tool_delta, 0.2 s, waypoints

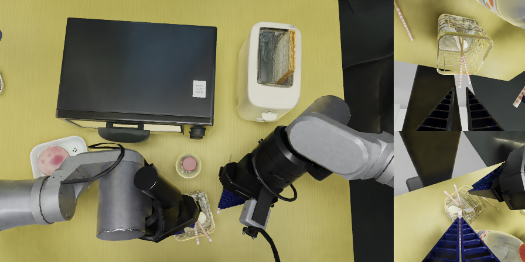R 80 671 -59, -45 70 -55, -87 -22 44, 5. L 5 706 -108, 33 90 -27, 86 -17 48, 22. Camera 872, 4 99 15, 100 -4 0

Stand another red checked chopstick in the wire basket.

R516510504493510506495 L507478501501500501501
